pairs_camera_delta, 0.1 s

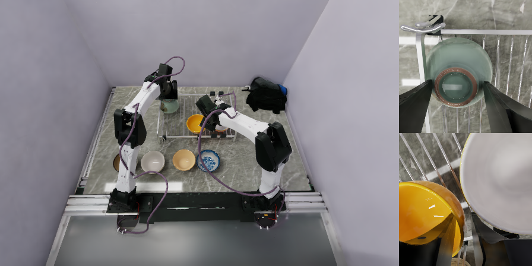R 38 -35 908, -1 0 100, 90 43 1, 23. L -180 -201 980, -3 -8 100, 100 -1 3, 70. Camera 855, 2 -51 -86

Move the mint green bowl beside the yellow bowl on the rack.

R: position x=-1 y=-2 z=-1 rotation rx=+0.5 ry=-0.3 rz=+0.2 grip=+1 | L: position x=-1 y=+1 z=+0 rotation rx=-0.5 ry=-0.4 rz=+0.0 grip=-1
